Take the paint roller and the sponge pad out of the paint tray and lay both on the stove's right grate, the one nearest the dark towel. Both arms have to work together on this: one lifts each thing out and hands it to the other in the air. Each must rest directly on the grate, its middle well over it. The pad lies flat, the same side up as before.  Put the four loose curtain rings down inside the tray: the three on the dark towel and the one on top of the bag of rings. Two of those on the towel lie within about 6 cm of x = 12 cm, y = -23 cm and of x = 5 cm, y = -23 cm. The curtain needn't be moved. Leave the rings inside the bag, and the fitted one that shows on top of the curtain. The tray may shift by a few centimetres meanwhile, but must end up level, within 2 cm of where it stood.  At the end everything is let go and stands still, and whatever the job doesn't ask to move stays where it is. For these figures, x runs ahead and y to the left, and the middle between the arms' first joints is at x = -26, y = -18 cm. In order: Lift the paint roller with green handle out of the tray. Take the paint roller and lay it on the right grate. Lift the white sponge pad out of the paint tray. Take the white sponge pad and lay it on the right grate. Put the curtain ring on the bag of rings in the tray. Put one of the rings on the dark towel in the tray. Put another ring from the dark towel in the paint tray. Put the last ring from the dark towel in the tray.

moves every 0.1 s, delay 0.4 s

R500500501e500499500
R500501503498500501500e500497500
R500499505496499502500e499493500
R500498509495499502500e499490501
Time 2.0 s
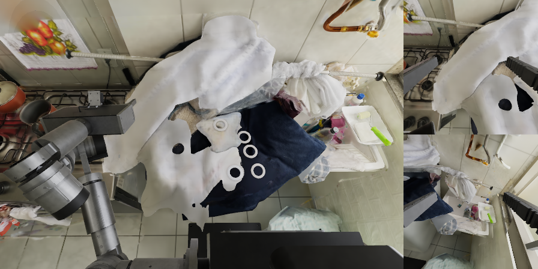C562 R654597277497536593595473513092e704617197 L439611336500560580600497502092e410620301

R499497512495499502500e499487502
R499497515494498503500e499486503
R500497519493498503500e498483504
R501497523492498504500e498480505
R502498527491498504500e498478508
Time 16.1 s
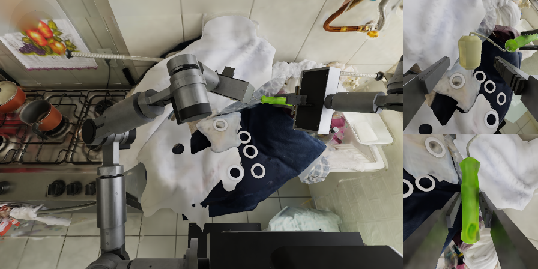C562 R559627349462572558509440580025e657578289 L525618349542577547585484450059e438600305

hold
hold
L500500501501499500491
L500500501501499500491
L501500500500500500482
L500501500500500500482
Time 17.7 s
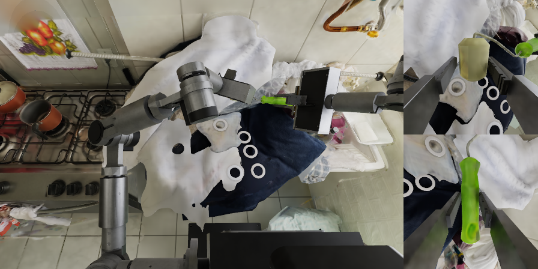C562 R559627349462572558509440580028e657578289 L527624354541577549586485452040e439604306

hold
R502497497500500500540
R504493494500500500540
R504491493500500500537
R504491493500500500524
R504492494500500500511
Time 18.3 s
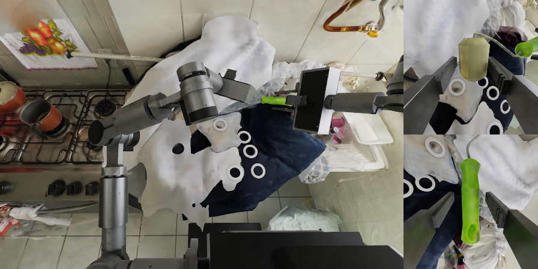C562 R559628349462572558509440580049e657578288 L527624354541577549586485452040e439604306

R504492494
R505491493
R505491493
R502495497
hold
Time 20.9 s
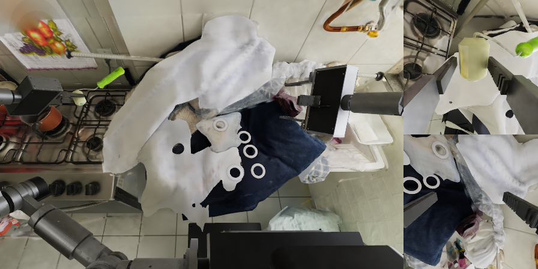C562 R563621344463572558509441580092e660575285 L383643362537574555581444520040e376625268

hold
hold
L497507505499497500490e500502501
L489526517495491502490e503504506
L480549530491483504490e507506513
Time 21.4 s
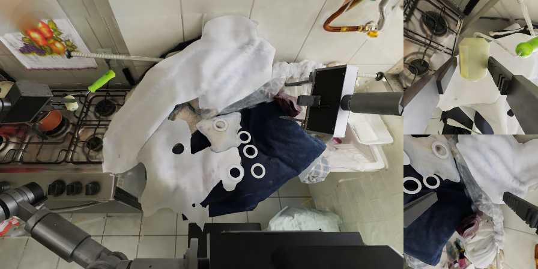C562 R563621344463572558509441580092e660575285 L378645359537574556579443523040e374626265

L473567537489478506490e511510518
L467578536490476509490e513513521
L465580531492477513490e515517520
L467575524494482514490e516518519
L474564518496487513490e515517517
L483547513498491511490e512515512
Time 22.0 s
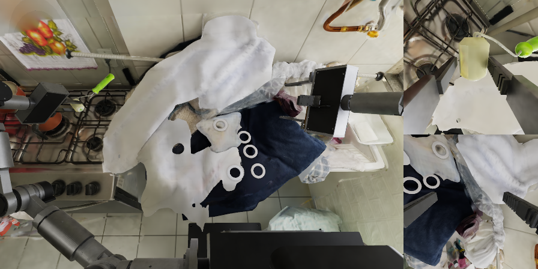C562 R563621344463572558509441580092e660575285 L368668373516583553572453552039e378629271

L492527507499496507490e507510506
L498510503e502504502
L500502501
hold
hold
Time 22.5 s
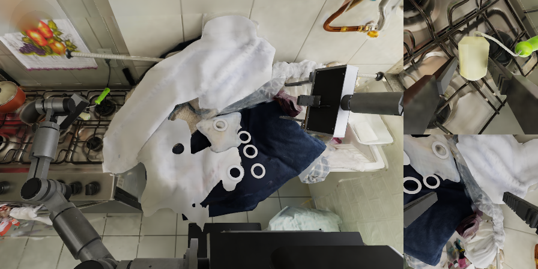C562 R563621344463572558509441580092e660575285 L354700383484587546562473573039e385637279

hold
L500505500
L500510500
L500512500
L500512500
L500509500
L500507500
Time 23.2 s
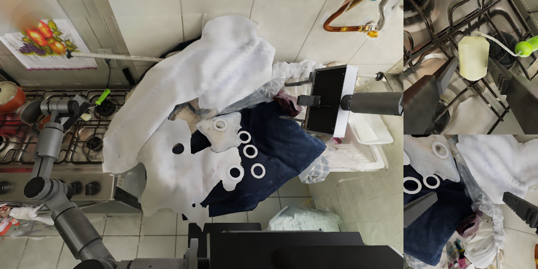C562 R563621344463572558509441580092e660575285 L353703384481587546562474574039e386639280

L501504500501500500518
L501502499500500500518
L500501499499500500510
hold
hold
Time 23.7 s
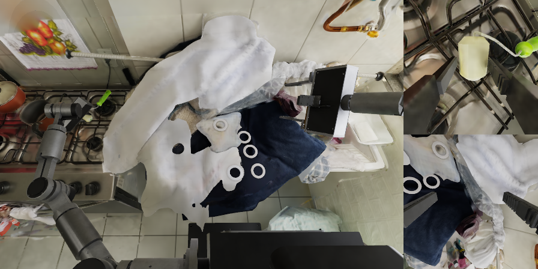C562 R563621344463572558509441580092e660575285 L353708385481586547562473574043e386641280

hold
L500494499
L501489497
L501488497
L500488497
L501487497500500500536
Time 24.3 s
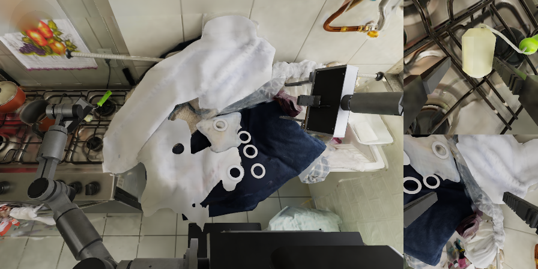C562 R563621344463572558509441580092e660575285 L353708384481587546562474574056e386641280

L501488497501500500536
L501488497501500500525
L500488496500500500512
L500493498
L500498500
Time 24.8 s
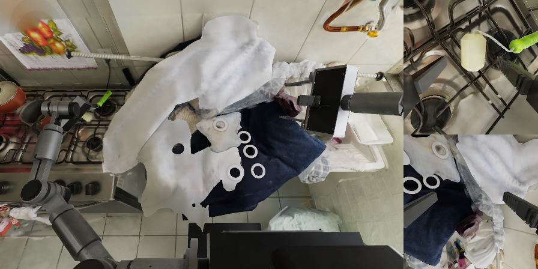C562 R563621344463572558509441580092e660575285 L354703382481587546562474574067e384639278

hold
hold
R530511515493509501500e512505498
R597536541479527505500e540518491
R644557544469538509500e558528482
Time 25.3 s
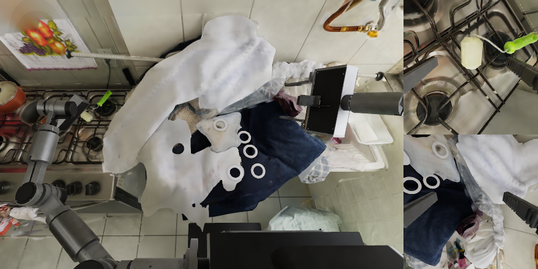C562 R563621344463572558509441580092e662576284 L354698381481586547562474573092e382637276

R618550524475531509500e546524482
R549522505489513505500e519511491
R508504500498502501500
hold
hold
hold
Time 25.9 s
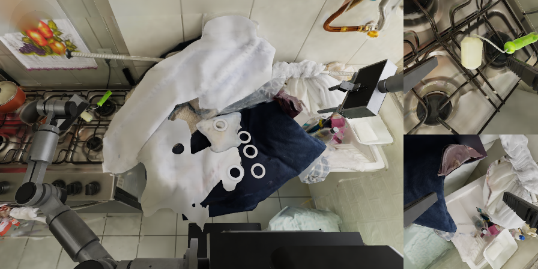C562 R611640359477588542551474582092e679584279 L354698381481586547562474574092e382637276

R504505503499501502500e502503501
R516519512495506506500e507511502
R535537523492512510500e513521503
R555556530490517513500e518530502
R577572531489523513500e521536500
R599584525490527511500e523539496
